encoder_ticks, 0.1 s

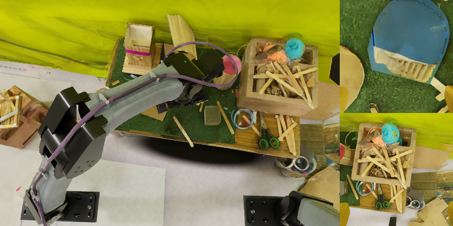R joints -14 77 98 -83 -7 -11, 276 -358 306, 48 1 -88, -2 -100 -2, 93. L joints -50 130 105 -61 -10 -68, 312 -21 30, 17 5 -98, 32 -95 0, 93. Camera 61 -14 710, 29 3 -96, 2 -100 -2
1892,2927,3168,1101,1968,1928,93,1480,3528,3244,1354,1938,1271,93

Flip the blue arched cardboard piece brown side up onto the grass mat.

1892,2927,3168,1101,1968,1928,93,1528,3593,3344,1293,2021,1360,93
